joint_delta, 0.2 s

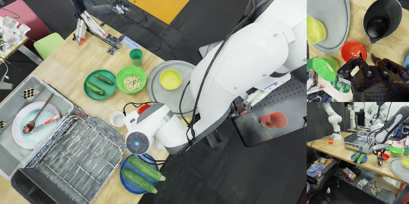R joints 11 46 -3 -100 -18 136 49, 613 44 48, -13 -25 -96, 45 85 -28, 39. Camera 615 165 854, -9 -27 -96, -94 33 0

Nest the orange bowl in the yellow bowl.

R498500502500499500501499
